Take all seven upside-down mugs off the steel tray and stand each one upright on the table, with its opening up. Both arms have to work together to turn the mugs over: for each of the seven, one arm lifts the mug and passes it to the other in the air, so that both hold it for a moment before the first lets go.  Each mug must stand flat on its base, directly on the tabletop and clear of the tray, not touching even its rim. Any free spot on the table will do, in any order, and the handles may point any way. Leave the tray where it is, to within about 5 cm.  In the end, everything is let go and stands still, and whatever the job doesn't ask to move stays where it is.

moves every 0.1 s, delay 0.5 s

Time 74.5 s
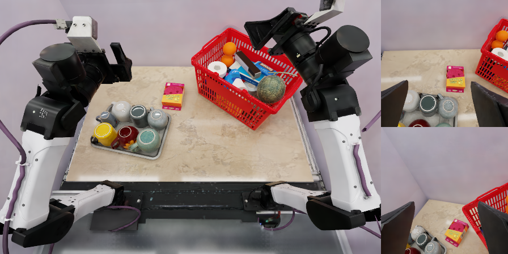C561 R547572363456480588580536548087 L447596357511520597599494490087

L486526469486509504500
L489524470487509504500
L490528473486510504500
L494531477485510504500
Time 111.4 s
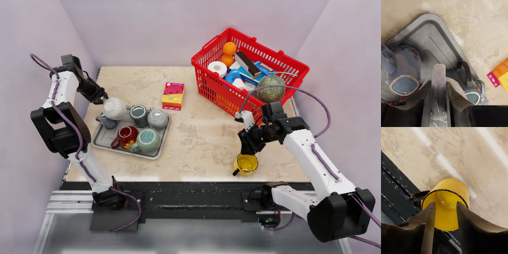C561 R555680321450585517566525571030 L405680382507592539568467565018

R455471514496503522500 L542443485534516479490
R465476512497502518500 L535447491529514483490
R467476511497501517500 L537448490527513482490
R468476511497501517500 L539449489525512481490
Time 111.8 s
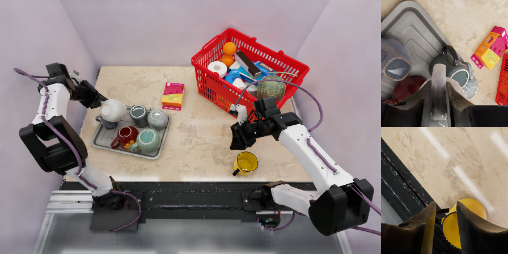C561 R543675324437577515563538567030 L409672375522580556567446551018

R469476510498500516500 L539453486523511481490
R470476510497500517500 L543453482521512480490
R471475509497500517500 L545451483521513480490
R471475510497500517500 L547452481520514480490
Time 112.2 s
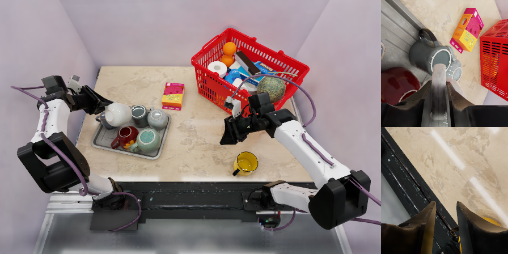C561 R534670327428567514559550563030 L418666369538565566561429535018

R471474509497499516500 L553454479518516479490
R471474509497499516500 L555454478517517479490
R472474509497499516500 L554455478516517479490
R473474508496499516500 L553456477514517479490
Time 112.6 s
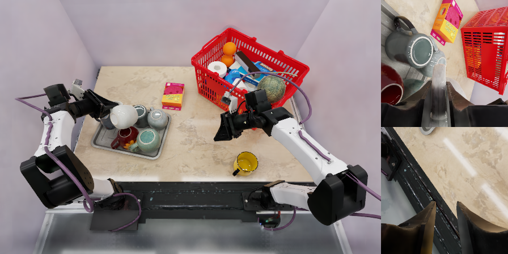C561 R527666330421560513555559559030 L426662364547552571552419525018

R474473508496499517500 L553457477513517479490
R476474507496499516500 L547459479512517481490
R477474507496499516500 L547460478510518482490
R477474506495498516500 L547460478509518482490
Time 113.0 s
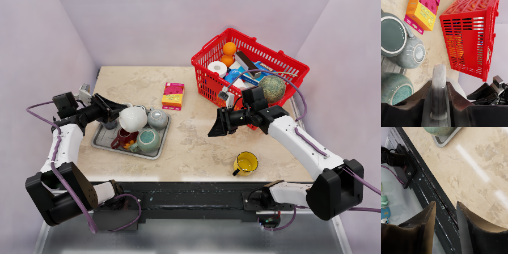C561 R521662332416552512550567555030 L438659358558539571541410516018

R479478504495498514500 L542463479509517484490
R481479504495497514500 L542465479508518485490
R483480503495497513500 L537465482508517486490
R484481502495497513500 L535467483507517487490
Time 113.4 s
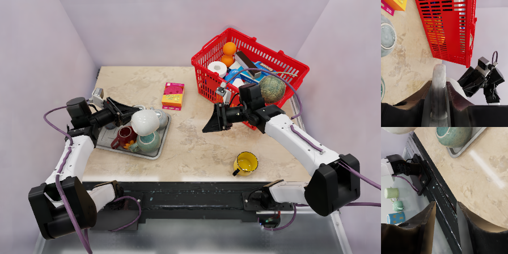C561 R516658334411544511543576549030 L453656353570526567526404510018

R487485500497497511500 L526473486506514489490
R489487499498497509500 L521478489505512491490
R491490498498497508500 L518479491506510493490
R492494497498497506500 L518480492506509494490
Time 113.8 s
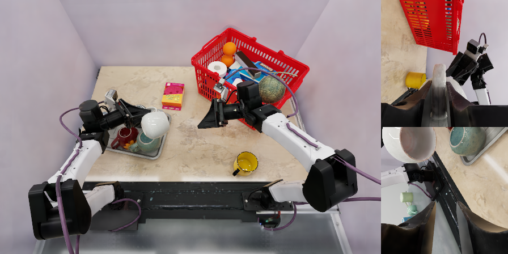C561 R511654336407535510536583543030 L465653349580516558514401508018

R492496497498497506500 L516481493506508495490
R493498496498496505500 L513482494506507495490
R494498496499496505500 L511482496506505496490
R494500496498496504500 L511483497506505496490
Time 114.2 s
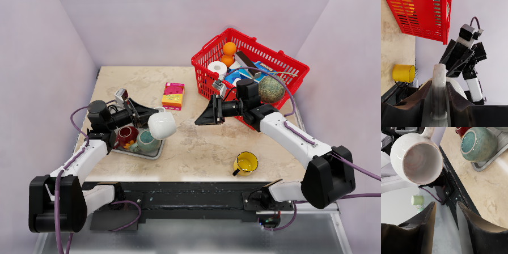C561 R509651338405529510530587539030 L473650347586509550506400507018

R494499496499497504500 L511482497506504496490
R495499495499497504500 L509482498506504496490
R496499495500497504500 L505482499506503497490
R497500495500497503500 L502482499507502497490
